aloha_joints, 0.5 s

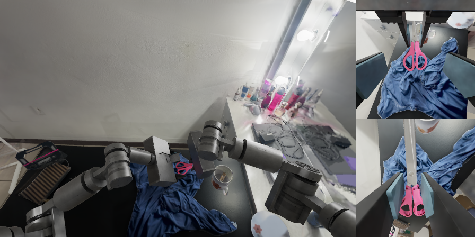R joints 148 -102 17 69 46 -90 -31, 424 -78 189, 15 10 -98, -96 -23 -16, 23. L joints -108 -101 154 -101 -9 78 11, 400 -10 230, 27 -58 -76, -96 -23 -17, 82. Torso joints 145. Base. Camera 78 -1 821, 69 -2 -72, -1 -100 1
[-1.885, -1.765, 2.685, -1.761, -0.165, 1.364, 0.187, 1.00, 2.586, -1.787, 0.293, 1.197, 0.796, -1.578, -0.535, 0.28, 0.145, 0.000, 0.000, 0.000]

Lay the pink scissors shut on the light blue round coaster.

[-1.890, -1.758, 2.688, -1.791, -0.167, 1.379, 0.182, 1.00, 2.558, -1.768, 0.317, 1.225, 0.781, -1.582, -0.529, 0.00, 0.145, 0.000, 0.000, 0.001]
